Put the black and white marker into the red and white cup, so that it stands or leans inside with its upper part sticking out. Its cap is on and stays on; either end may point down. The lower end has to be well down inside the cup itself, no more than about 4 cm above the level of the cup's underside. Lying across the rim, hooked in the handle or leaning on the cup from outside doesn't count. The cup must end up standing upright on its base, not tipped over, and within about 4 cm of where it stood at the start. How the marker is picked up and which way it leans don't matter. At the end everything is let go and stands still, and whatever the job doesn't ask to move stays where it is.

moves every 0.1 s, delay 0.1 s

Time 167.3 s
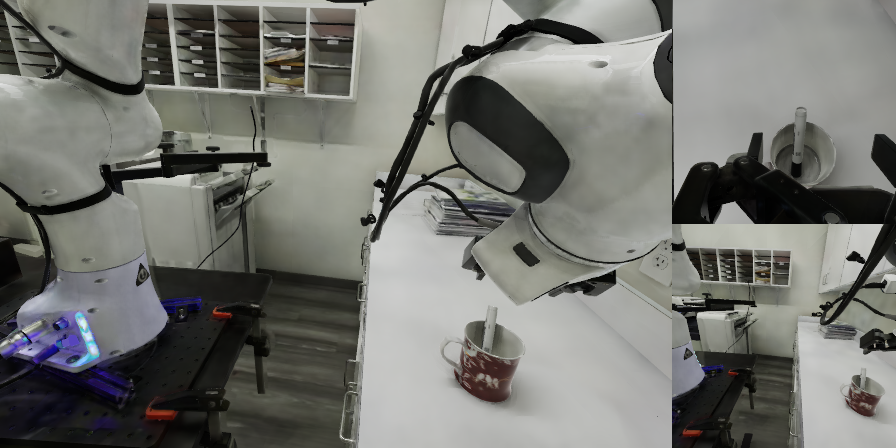C520 R569553347528568568593500462088e460443345

hold
R502502501
R502501501
R502501500
R502501499
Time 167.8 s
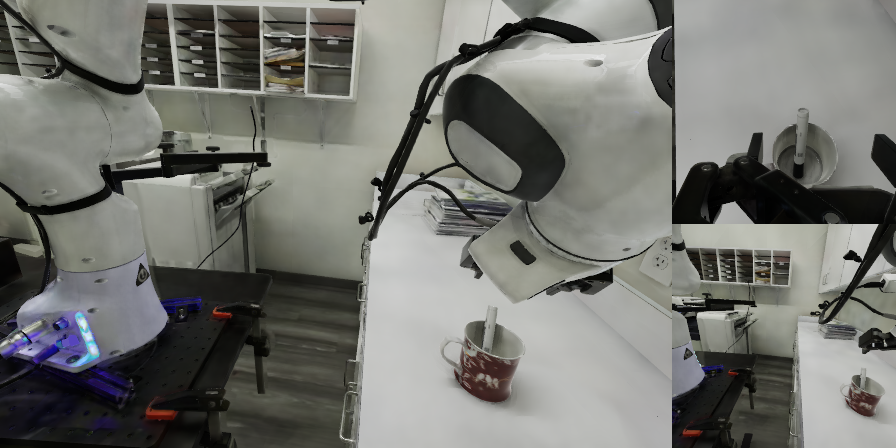C520 R568553348527568568593501462088e459442345

R502501499
R502501499
R502501499
R502501499
R502501499
R502501499
R502501499
R502501499
R502501499
R502501499
R502501499
R502502500
R502502500
R501502500
R501502500
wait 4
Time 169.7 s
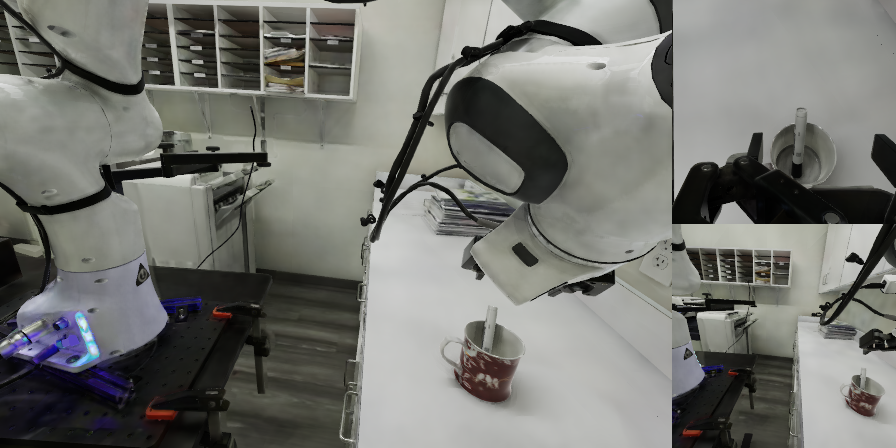C520 R569553347527568568593500462088e460443345

done
